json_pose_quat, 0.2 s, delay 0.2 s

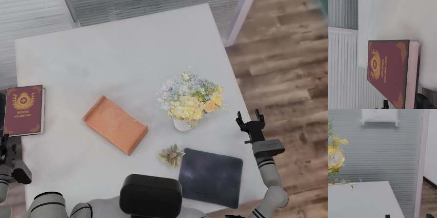R 426 -335 211, 94 23 -25, 24 -97 2, 64. L 244 606 66, 84 30 -45, -42 -15 -89, 64. Camera 32 -36 1234, 35 2 -94, 11 -99 2
{"right": {"position": [0.426, -0.335, 0.211], "rotation": [0.065, -0.785, -0.103, -0.607], "gripper": 0.064}, "left": {"position": [0.244, 0.606, 0.066], "rotation": [0.431, -0.694, 0.491, -0.302], "gripper": 0.064}}

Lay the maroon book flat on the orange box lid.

{"left": {"position": [0.242, 0.609, 0.055], "rotation": [0.442, -0.688, 0.485, -0.310]}}
